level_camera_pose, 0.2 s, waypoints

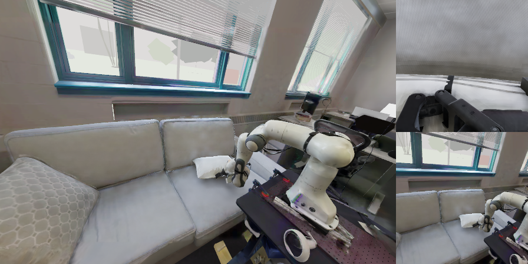R 342 924 1012, -19 89 41, -90 2 -44, 82. Camera 944, 6 43 90, 99 -14 0
R586731503481589541410502456082

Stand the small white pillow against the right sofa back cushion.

R579724510475585546413500451082
